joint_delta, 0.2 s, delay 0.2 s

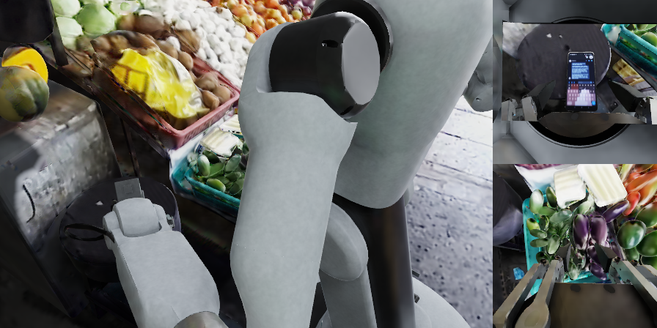R joints -82 56 -2 131 68 -35 70, 297 -167 8, 51 -5 -86, -11 -99 -1, 46. L joints 86 -44 -22 -112 -24 33 14, 382 242 -33, 55 -34 -76, -54 -84 -1, 98. Camera -181 541 687, 48 -58 -66, -77 -63 0

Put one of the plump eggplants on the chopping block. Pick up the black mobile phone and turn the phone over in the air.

R518494479493509513514499 L488518525502477495476500
